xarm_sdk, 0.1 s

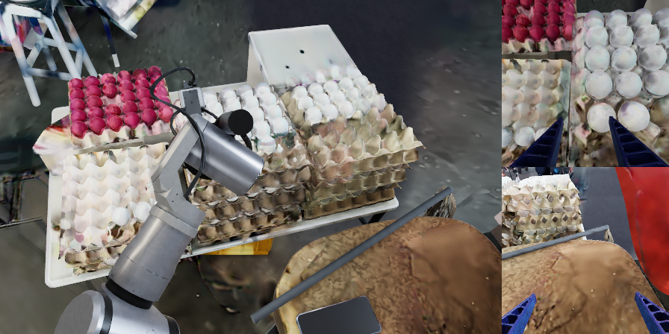R 334 -318 272, 92 26 -29, 26 -97 -3, 103. L 622 362 334, 66 28 -70, 39 -92 1, 50. Camera 126 224 953, 60 2 -80, 12 -99 6
right.set_servo_cartesian([334.4, -318.3, 272.1, -174.9, -73.1, 10.2])
right.set_gripper_position(850)
left.set_servo_cartesian([621.8, 361.9, 333.9, 179.5, -45.4, 23.4])
left.set_gripper_position(413)

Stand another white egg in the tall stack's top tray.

left.set_servo_cartesian([614.7, 374.4, 333.7, 179.6, -45.3, 23.3])
left.set_gripper_position(410)
